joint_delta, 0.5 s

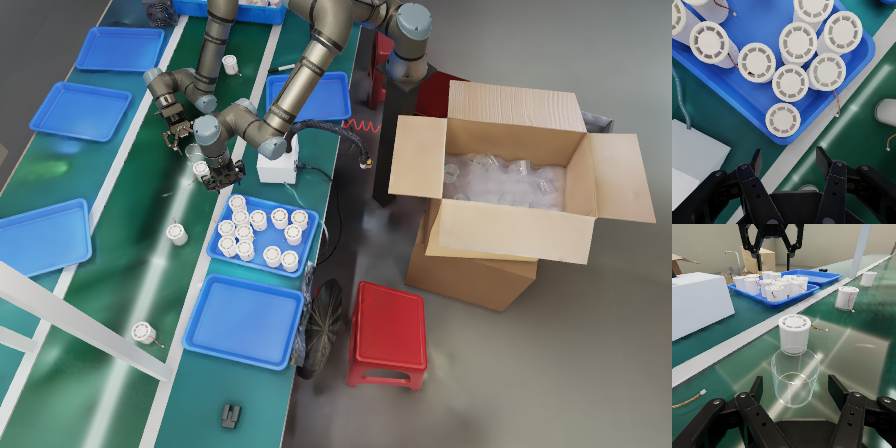R joints -89 -167 -72 -11 149 -67, 757 -121 35, 17 86 -49, 98 -19 0, 81. L joints -85 -144 -72 -54 90 -73, 771 154 120, 0 0 -100, 97 -23 0, 70. Camera 1072 1026 1466, -31 -35 -88, -74 67 0

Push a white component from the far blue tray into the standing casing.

R510487511517496518501 L524495494509500525501
